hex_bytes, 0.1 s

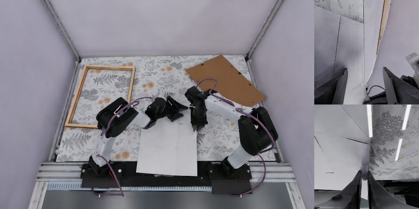R 180 897 361, -1 100 -1, 100 1 -8, 9. L 124 912 470, 78 39 50, 33 -92 21, 58. Camera 959, -2 87 49, 100 2 0

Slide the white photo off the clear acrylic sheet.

7FE808804800800800FFF8128338547A77F280542D
